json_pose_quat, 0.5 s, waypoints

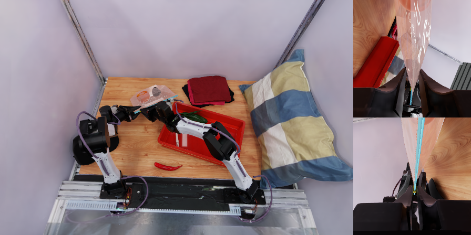R 407 231 138, 65 67 -36, -29 -22 -93, 6. L 428 259 122, 75 -63 -21, 43 22 88, 22. Camera -166 32 995, 53 1 -85, 3 -100 1
{"right": {"position": [0.407, 0.231, 0.138], "rotation": [0.531, -0.755, 0.331, -0.196], "gripper": 0.006}, "left": {"position": [0.428, 0.259, 0.122], "rotation": [0.616, 0.611, 0.480, 0.130], "gripper": 0.022}}

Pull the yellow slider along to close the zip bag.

{"right": {"position": [0.395, 0.258, 0.149], "rotation": [0.555, -0.745, 0.317, -0.191], "gripper": 0.000}, "left": {"gripper": 0.000}}
